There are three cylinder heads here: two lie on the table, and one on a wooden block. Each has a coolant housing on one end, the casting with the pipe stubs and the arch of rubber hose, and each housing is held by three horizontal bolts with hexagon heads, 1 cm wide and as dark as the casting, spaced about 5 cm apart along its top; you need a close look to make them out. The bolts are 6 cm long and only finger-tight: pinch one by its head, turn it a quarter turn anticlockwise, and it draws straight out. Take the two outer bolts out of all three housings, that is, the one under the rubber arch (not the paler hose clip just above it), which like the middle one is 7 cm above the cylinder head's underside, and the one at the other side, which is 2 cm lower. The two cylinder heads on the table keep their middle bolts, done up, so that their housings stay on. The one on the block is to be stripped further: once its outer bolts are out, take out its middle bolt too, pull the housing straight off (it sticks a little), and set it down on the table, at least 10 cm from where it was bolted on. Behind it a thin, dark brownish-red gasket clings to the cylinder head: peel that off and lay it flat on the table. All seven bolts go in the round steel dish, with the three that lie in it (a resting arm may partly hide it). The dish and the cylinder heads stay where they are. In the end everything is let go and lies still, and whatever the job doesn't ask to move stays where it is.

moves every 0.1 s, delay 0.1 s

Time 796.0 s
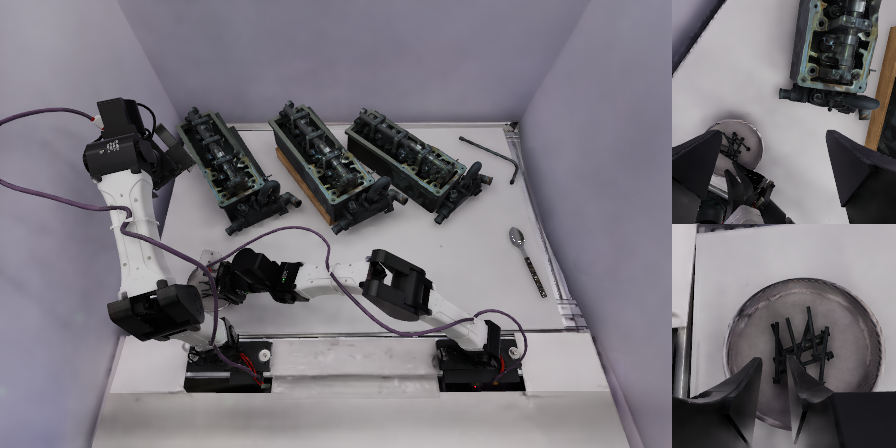C560 R421725330408539506508503600022 L408664373474580554575481564087

R510452507500503501500
R519443513500505502500
R531442519500508504500
R540446524500510505500
R545458526500511505500
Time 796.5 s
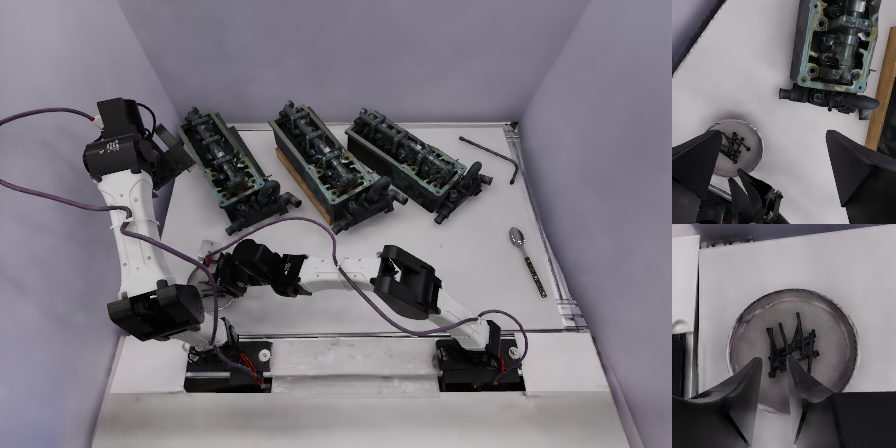C560 R425714333408539509511503599022 L408664373474580554575481564087

R532470519500509505500
R532476515501509506500
R535477514501509507500
R544477515501510507500
R535471513502509508500
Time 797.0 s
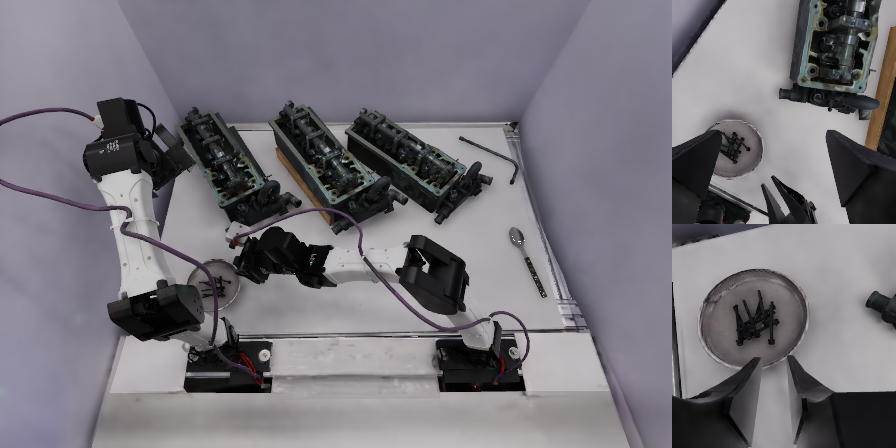C560 R439711340410538520523504597022 L408664373474580554575481564087

R534466516503510510500
R537468517503511511500
R545476516502511510500
R537479513502509508500
R536477515503510509500
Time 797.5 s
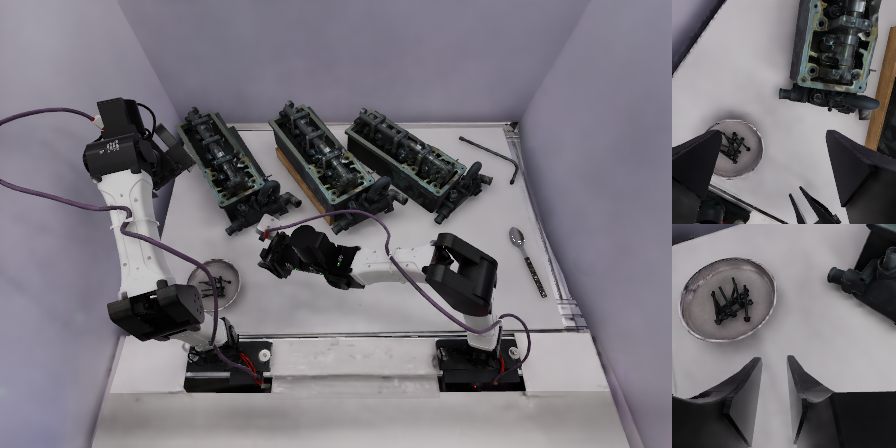C560 R453708346411533531534505594022 L408664373474580554575481564087

R537476514503510510500
R546480514502511510500
R537481511502509509500
R538479513503510509500
R538480512503510510500
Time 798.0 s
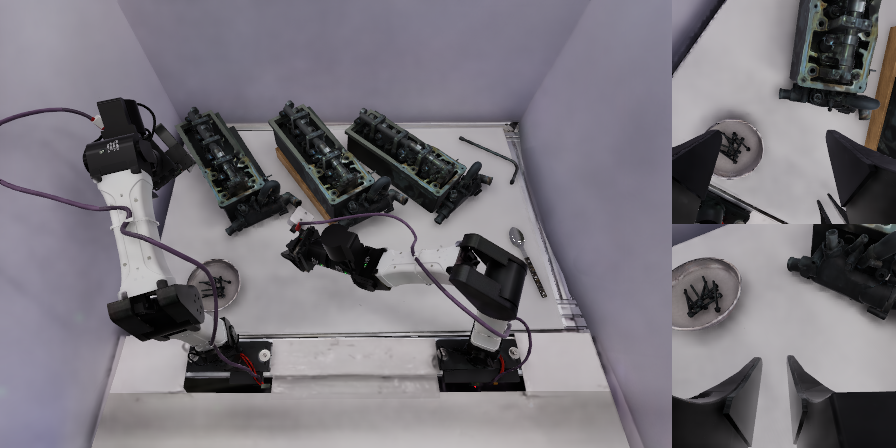C560 R467705351413526542545506589022 L408664373474580554575481564087

R547485512503512509500
R538485510503510508500
R539484513503510509500
R540485512503510509500
R547490512503511509500
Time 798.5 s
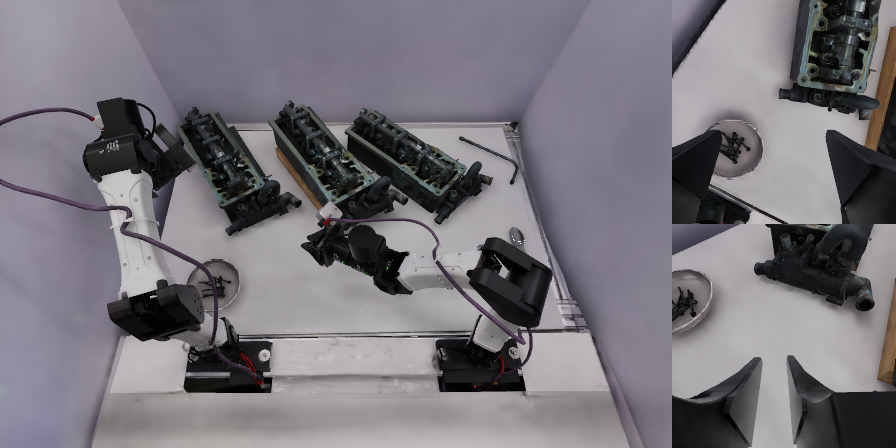C560 R481703356417519553555508583022 L408664373474580554575481564087

R539490510503510507500
R537490511503510508500
R538492512503510508500
R546497514503511508500
R539496512503510507500
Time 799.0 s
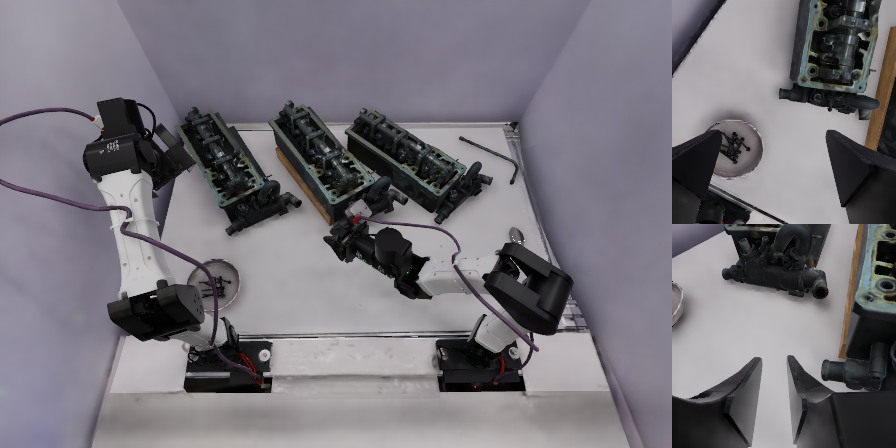C560 R495703361424513563564511576022 L408664373474580554575481564087

R538495511503509507500
R538495510503509507500
R544499511503510506500
R536498508502508505500
R535499507502507505500
